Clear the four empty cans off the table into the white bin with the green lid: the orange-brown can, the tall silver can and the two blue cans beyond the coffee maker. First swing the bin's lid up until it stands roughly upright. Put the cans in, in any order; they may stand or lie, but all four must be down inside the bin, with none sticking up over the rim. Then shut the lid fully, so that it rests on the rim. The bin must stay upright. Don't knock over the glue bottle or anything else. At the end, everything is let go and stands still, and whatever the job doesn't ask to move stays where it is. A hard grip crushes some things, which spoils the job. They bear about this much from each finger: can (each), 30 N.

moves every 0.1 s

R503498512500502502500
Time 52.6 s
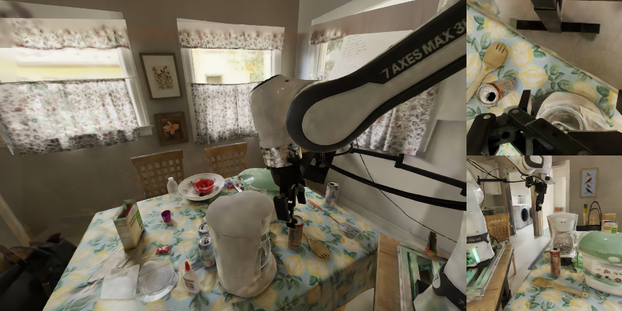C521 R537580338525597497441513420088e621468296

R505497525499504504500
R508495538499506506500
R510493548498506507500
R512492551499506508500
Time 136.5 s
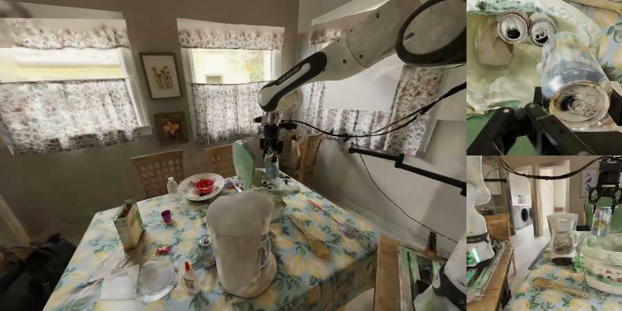C521 R537579433492599487547492412066e599480341

R504501511504502499500
R504501510504502499500
R504502508503502499500
R503502505502501499500
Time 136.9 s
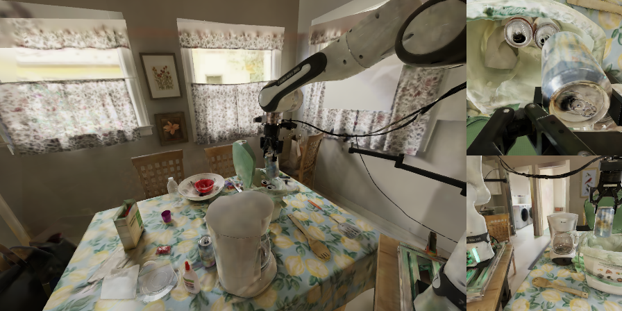C521 R537579435493599490546494411066e599480341

R502502502
hold
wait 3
R492504495497500502500
R484509491494500504500
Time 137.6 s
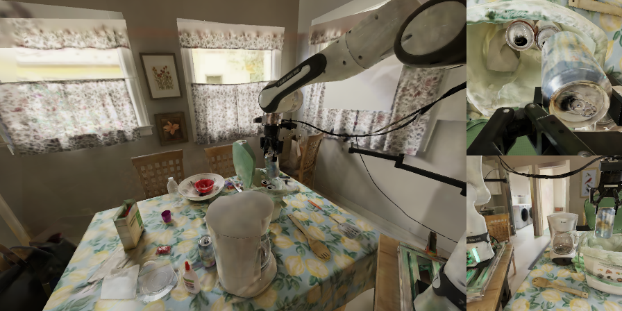C521 R538579435493599490546495411066e599480342

R473518486490500507500
R463525482487499510500
R466521486488499510500
R474527491490498508500
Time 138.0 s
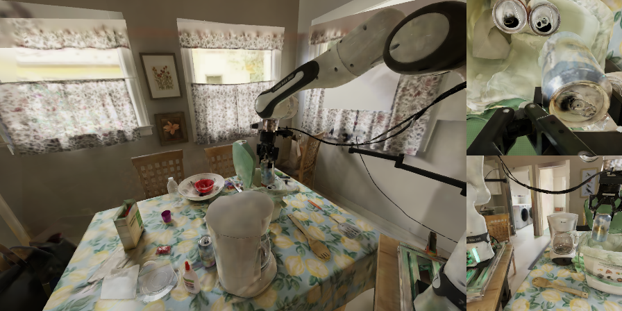C521 R531587431488598482545489411066e597483345

R483533496493498507500
R487535498495498506500
R489540500496498506500
R491542500497498505500
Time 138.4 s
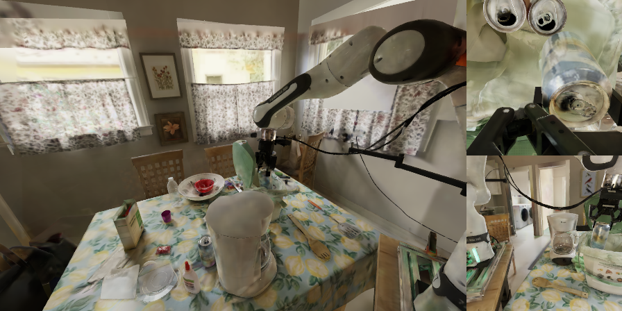C521 R529598431487597479545487412066e594487350

R493543500498498505500
R495545501498498505500
R496546502498498505500
R497540502498498505500
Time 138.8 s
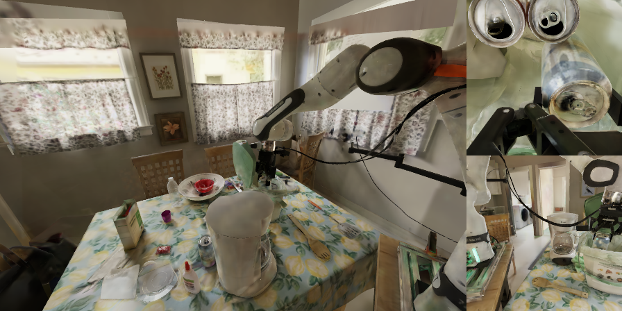C521 R529612432487597478546486412066e592492355

R496538501498498505500
R495533500498499505500
R493528499498499505500
R493520499498499505500
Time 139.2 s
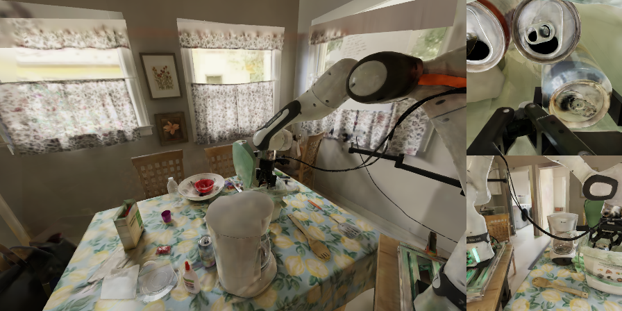C521 R530623432487597478545486412066e591497359

R492516499499498505500
R492513499499498505500
R492511499499498505500
R493510499498499505500
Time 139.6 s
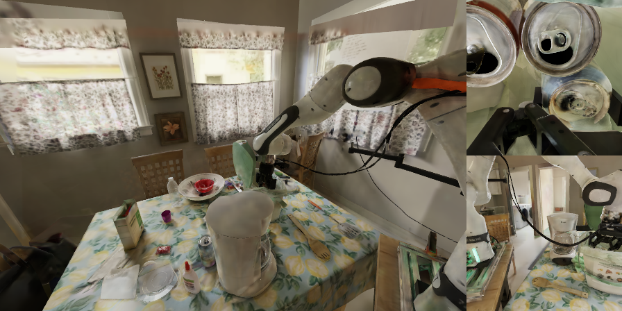C521 R530628432487597478546486412066e590499360

R494508499498499505500
R494508500498499505500
R493508500498499505500
R493508500499499505500
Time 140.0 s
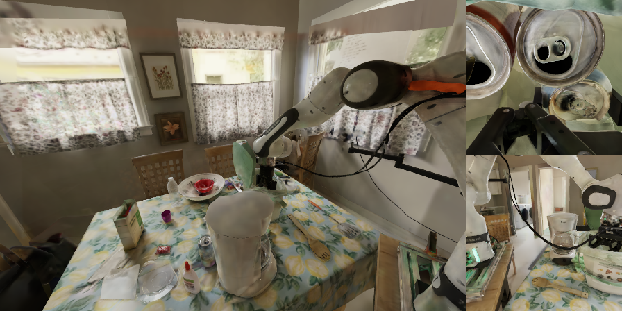C521 R530631432487597478546486412066e589500361

R492506500499499505500
R492503500499498505507
R493500499498498505507
R493499500498499505506
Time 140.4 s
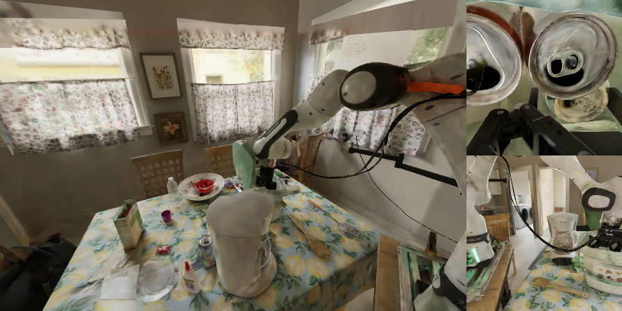C521 R530632432487597478546487412073e589501362

R493498500498499505500
R493498500498499505500
R494499500498499504500
R496499499
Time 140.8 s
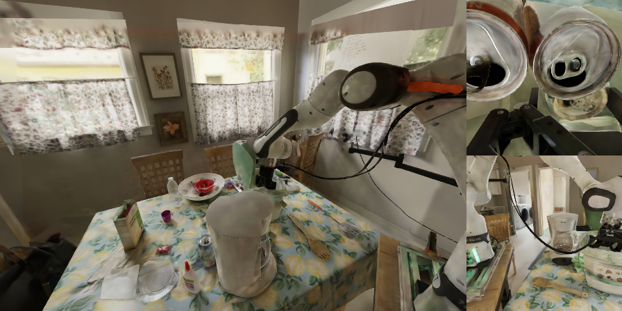C521 R529632432483596478547488412073e590501362

R498500499
R499500498
hold
R500499498
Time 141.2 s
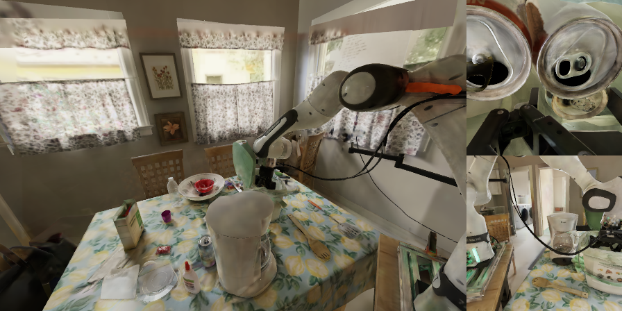C521 R528632432482596477547488413073e590502363

R501499498
R501499499
hold
hold
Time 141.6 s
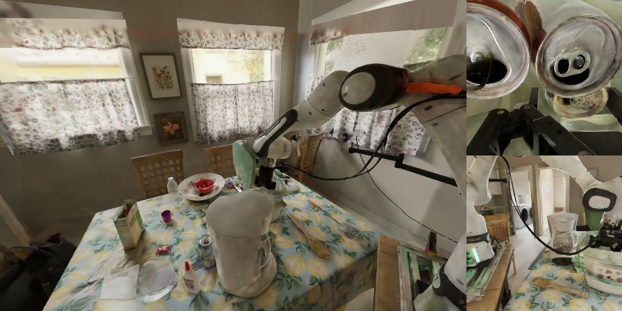C521 R528632432483596476547487413073e590502363

hold
hold
R503487503
R506475506
R510454511
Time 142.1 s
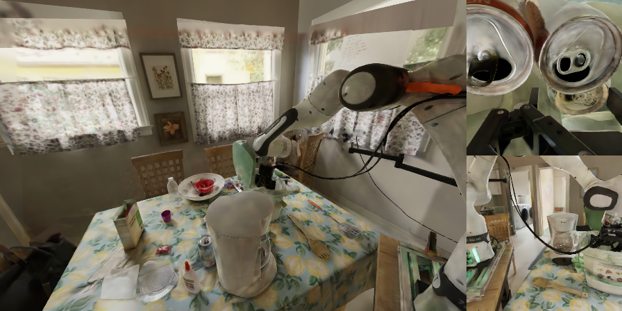C521 R528629433482595476547487413073e591501362

R514436514
R517422513501494499500
R519415511501488499500
R521415502502481500500
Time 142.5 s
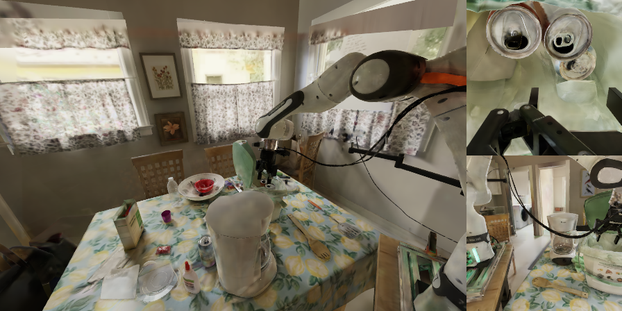C521 R531608438482595474553487416073e595495359

R523419496502477500500
R525424484503476500511
R527427476503476500511
R528432465503477500510
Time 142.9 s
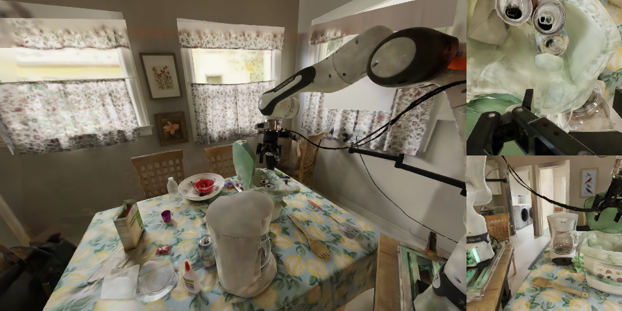C521 R536585435485594470571490430083e599487352

R530436456504479501500
R529442446504480501500
R528447438505480501500
R516458439505480500500
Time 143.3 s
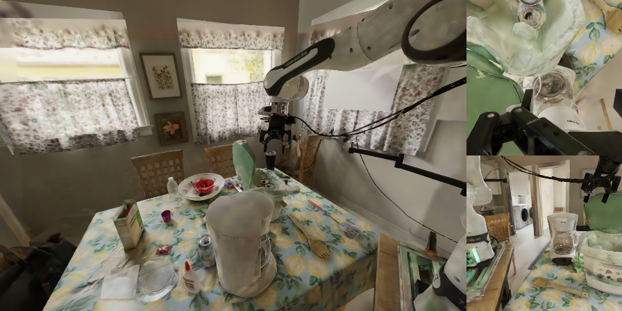C521 R540566423487594469584494446084e604478340

R504468443505481500500
R496477450504482500500
R486487457503482500500
R478493464503482499500
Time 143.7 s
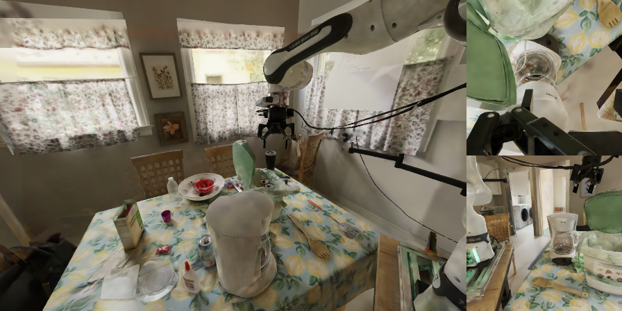C521 R536557409491595469593497463084e605473330

R473497469503482499500
R469500474503482499500
R466502479503482498500
R464503483504482498500
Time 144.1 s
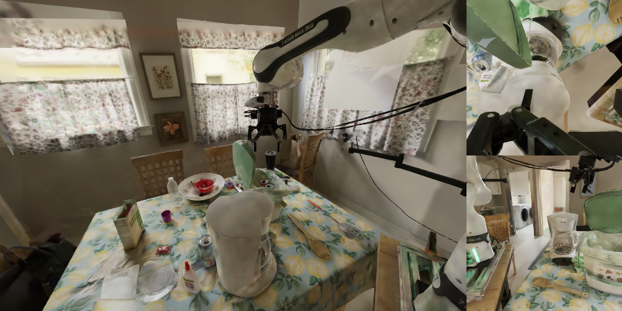C521 R525556399495595468598498479084e603473328

R472503492503486498500
R470506495503486498500
R467507498503486498500
R461508497503485497500
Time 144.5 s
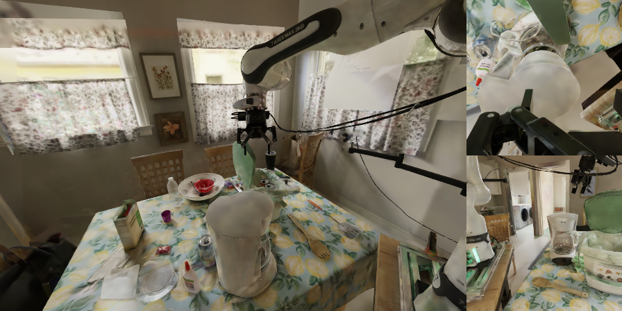C521 R515557394499595468600499493084e599475331

R467507499502488497500
R464509499502488497500
R462510500502487498500
R457511500503486498500
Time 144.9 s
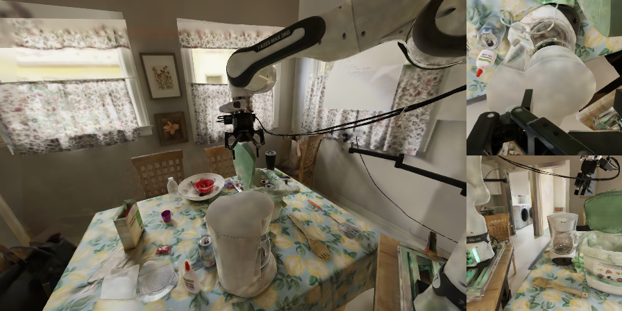C521 R505559391503595468600499506084e593479336

R464510501503488498500
R463512500503488498500
R462514499502487498500
R458516498502486498500
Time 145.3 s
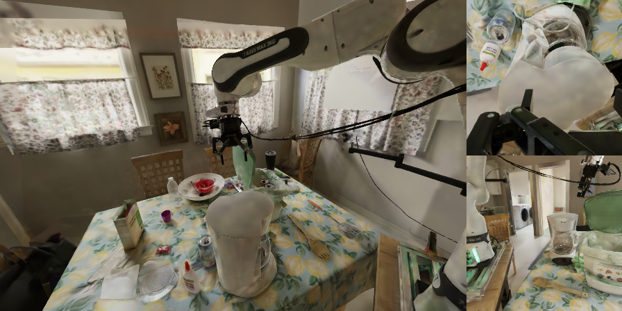C521 R494562389507595469598498518084e586485341

R464515500503488498500
R463519499503488498500
R463522498502487499500
R460525496502486499500
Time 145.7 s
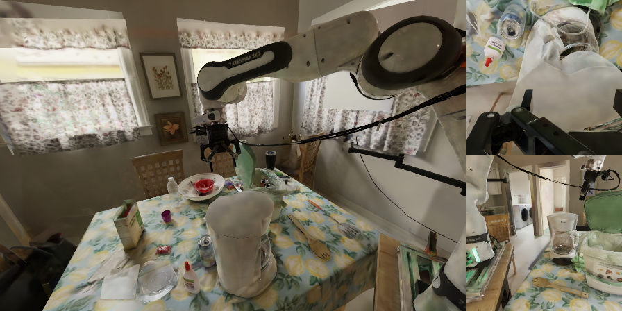C521 R484567386511595470595498530084e578492344

R467521498502489499500
R468526497502489499500
R469529496502489499500
R467533494502487499500
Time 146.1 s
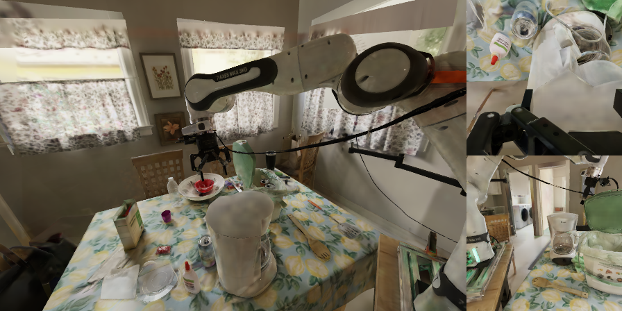C521 R475574383514594470592499540084e570501346

R472528496503490499500
R474532494503490499500
R477536494502490499500
R477540492502489499500
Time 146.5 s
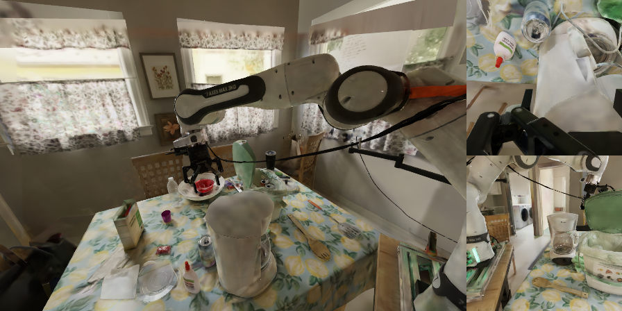C521 R468583379517594471587499549084e563509347

R481533495502491499500
R483536494502492499500
R485539493502492500500
R487543492502492500500
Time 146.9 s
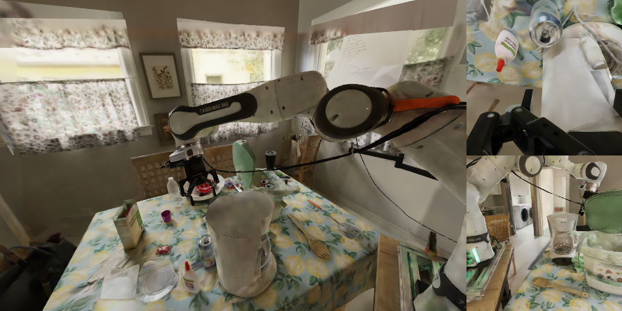C521 R465594376521593470583499555084e559516347

R488536494503493500500
R488539494504493501500
R488542494504494502500
R489545493503494502500
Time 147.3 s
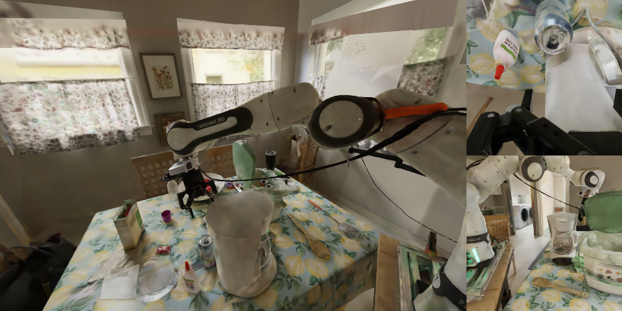C521 R463605373522593470580500560084e556521347

R493539494503494501500
R495536495504495501500
R496531496504495501500
R497527496504496501500
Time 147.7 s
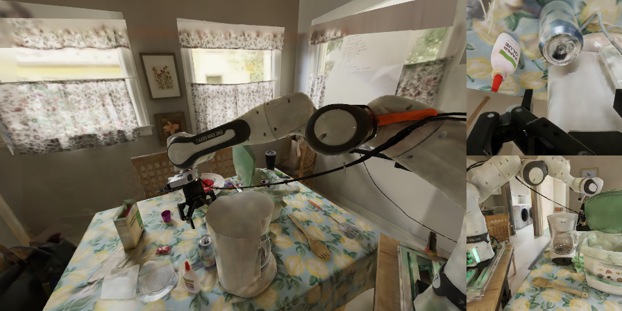C521 R463614371524592469578501562084e555525347

R497524496504496501500
R497518498504497501500
R497516499505497501500e502501504
R496515501505498501500e502501504
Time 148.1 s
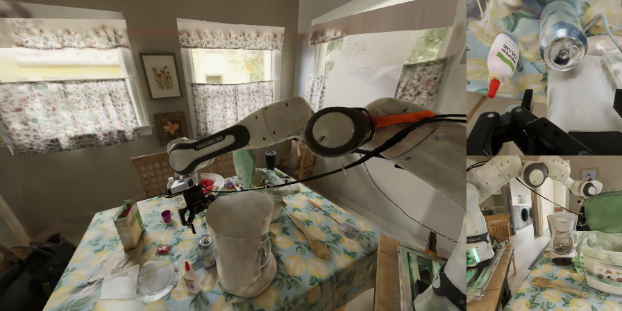C521 R463618370525592470577501564084e555526348

R496515501505498502500
R496516501504500502500
R497516501504500501500
R497516501504500501500
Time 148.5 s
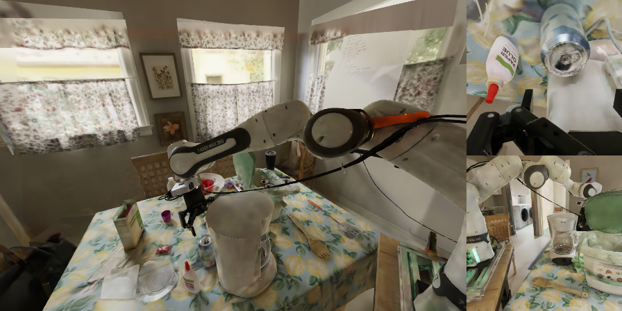C521 R463621370524592470576501565084e555527348

R497513501504500501500
R496510501504500501500
R497508501504500501500
R496506501505500501500
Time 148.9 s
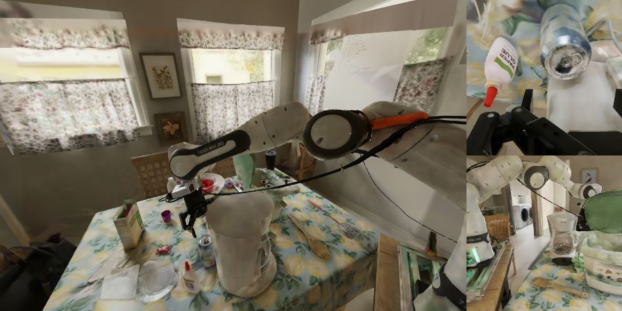C521 R463623370524592470576501565084e555528349

R496506501505500501500
R496506501505500501500
R498505500504501501500
R500503499
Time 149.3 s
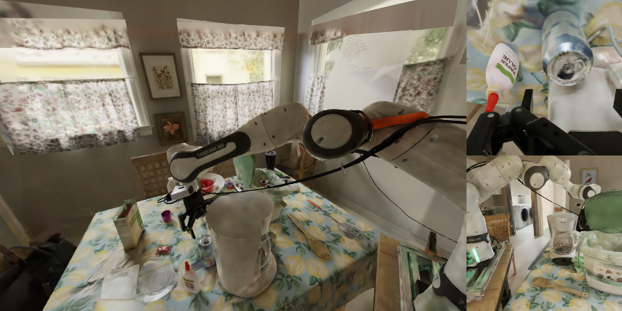C521 R462624370523593473576500565084e555528348

hold
R503498501
R503495501
R502495501
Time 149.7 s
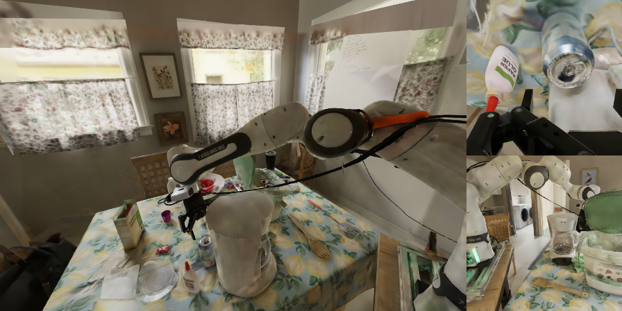C521 R462625370523594473577500564084e555527349

R502496501
R501498500
hold
hold
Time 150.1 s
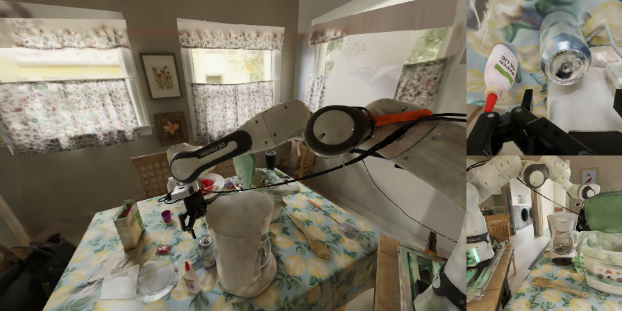C521 R463624370523594474577499564084e556526349

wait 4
R497510502
R495520504
R494533505
R493543506
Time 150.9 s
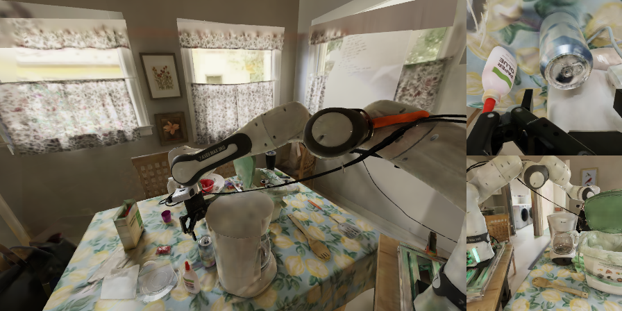C521 R463628370523594473577499564084e555528349

R493545506
R492543505
R492533504
R491524504
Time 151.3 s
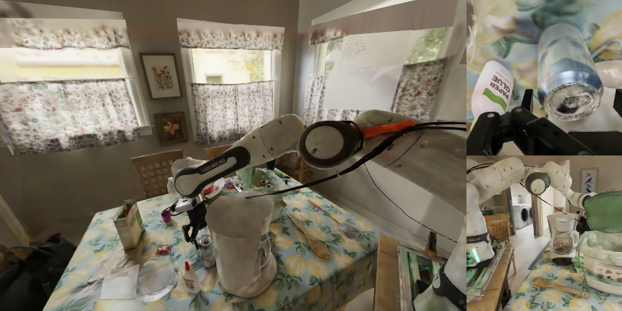C521 R463638370523593472578500563084e554535350

R492515504501497500481e492525496
R492509505501497500481e494521496
R493506503500498500483
R495504502500498500493
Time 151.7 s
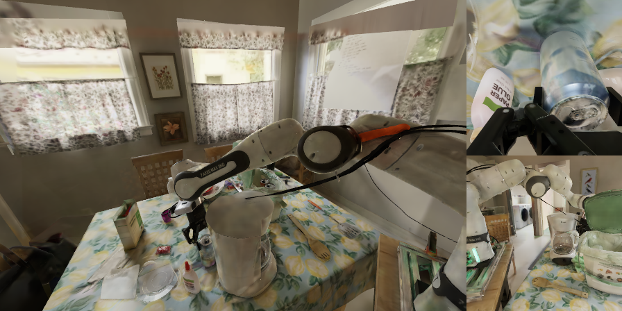C521 R462640371522594473577499563066e553537349

R497504501
R498504501
R498504501
R498504502
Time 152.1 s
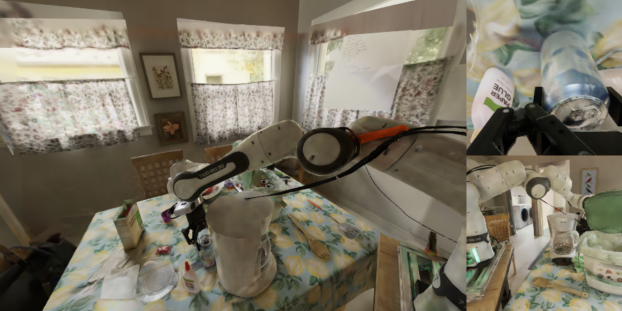C521 R461641371523594474577499564066e553539349

R498503502
R499503502
R499503502
R499492502
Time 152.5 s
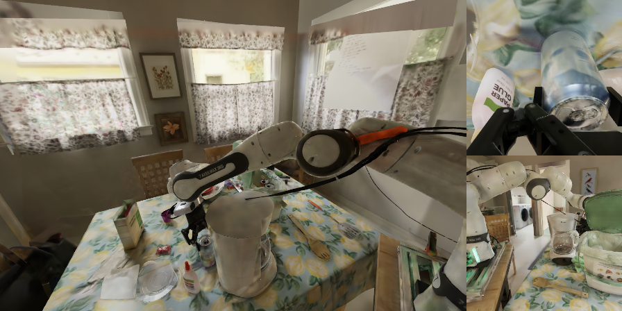C521 R461641371524593473577499564066e552539349

R499481502
R498461503500500501500
R498442506500502501500
R497425511501507501500
